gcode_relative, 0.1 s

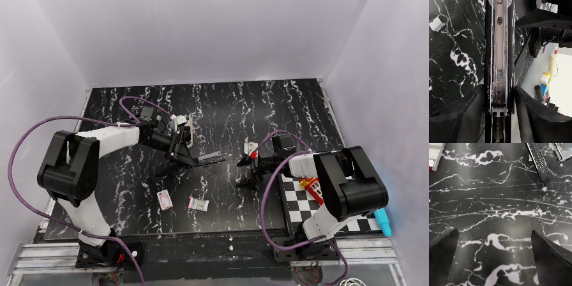R 250 -117 43, 8 92 -38, 100 -9 -2, 78. L 275 51 101, -11 -87 -48, -30 -43 85, 34. Camera -129 -37 835, 55 0 -84, -3 -100 -2

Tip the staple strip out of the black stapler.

T1 G91 G1 X0.0 Y0.0 Z0.0 A0.0 B0.0 C0.0 S78.3
T2 G91 G1 X0.9 Y-0.5 Z1.4 A-0.8 B-11.1 C-5.6 S0.0
